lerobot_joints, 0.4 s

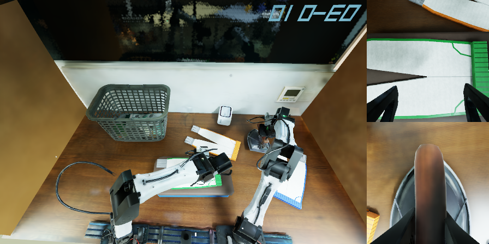R joints -29 135 119 -53 -13 -17, 500 -479 85, 41 2 -91, -14 -99 -8, 29. L joints -65 108 94 -63 -28 -61, 247 -81 163, 51 2 -86, 0 -100 -2, 74. Camera -63 -19 862, 65 2 -76, 1 -100 -2
{"right_j1.pos": -28.9, "right_j2.pos": 135.5, "right_j3.pos": 119.4, "right_j4.pos": -53.5, "right_j5.pos": -12.6, "right_j6.pos": -16.9, "right_grip.pos": 27, "left_j1.pos": -64.9, "left_j2.pos": 107.6, "left_j3.pos": 94.1, "left_j4.pos": -63.1, "left_j5.pos": -27.9, "left_j6.pos": -61.0, "left_grip.pos": 70}

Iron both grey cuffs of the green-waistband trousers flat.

{"right_j1.pos": -29.2, "right_j2.pos": 134.9, "right_j3.pos": 122.3, "right_j4.pos": -52.6, "right_j5.pos": -9.5, "right_j6.pos": -15.5, "right_grip.pos": 0, "left_j1.pos": -65.6, "left_j2.pos": 108.7, "left_j3.pos": 94.8, "left_j4.pos": -63.6, "left_j5.pos": -28.0, "left_j6.pos": -62.0, "left_grip.pos": 68}
